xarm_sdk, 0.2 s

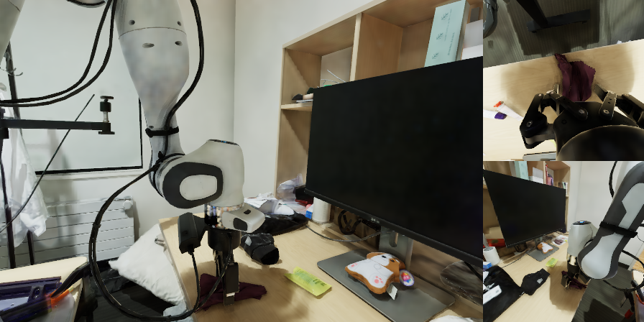R 434 16 9, 0 0 -100, 17 99 0, 88. Camera 241 -441 387, 45 88 -15, 89 -45 2
arm.set_servo_cartesian([434.4, 15.6, 8.9, 179.9, 0.2, 170.1])
arm.set_gripper_position(849)

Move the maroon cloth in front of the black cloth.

arm.set_servo_cartesian([435.3, 12.7, 6.1, 180.1, 0.2, 169.9])
arm.set_gripper_position(830)
